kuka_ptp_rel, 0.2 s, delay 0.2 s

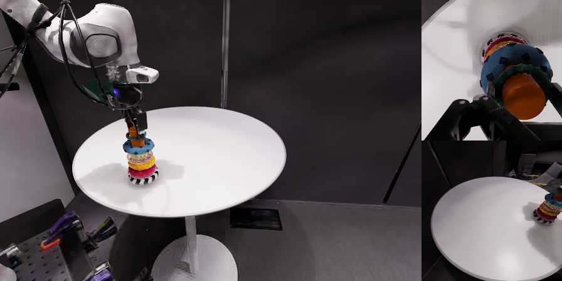R joints -4 -9 20 -144 6 137 14, 438 123 170, 0 2 -100, 6 100 2, 65. Camera 185 -482 482, 61 63 -48, 72 -69 0

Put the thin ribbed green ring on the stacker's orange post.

PTP_REL {A1 -0.04, A2 0.43, A3 0.06, A4 0.04, A5 -0.19, A6 0.37, A7 0.16}
GRIP(25.0)
